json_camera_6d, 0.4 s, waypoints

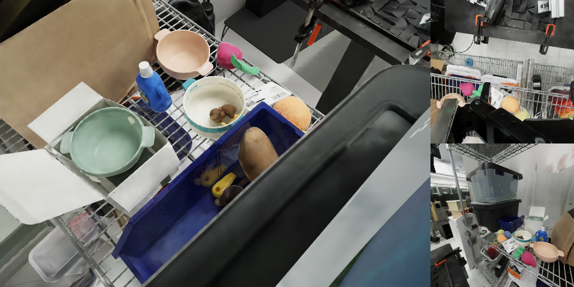R 378 -378 279, -9 26 96, 77 64 -9, 84. Camera 546, -1 -45 -89
{"arm": {"position": [0.378, -0.378, 0.279], "rotation": [0.636, -0.728, 0.257, 0.766, 0.636, -0.094], "gripper": 0.084}}

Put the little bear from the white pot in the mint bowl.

{"arm": {"position": [0.319, -0.335, 0.275], "rotation": [0.619, -0.743, 0.256, 0.779, 0.622, -0.077], "gripper": 0.084}}
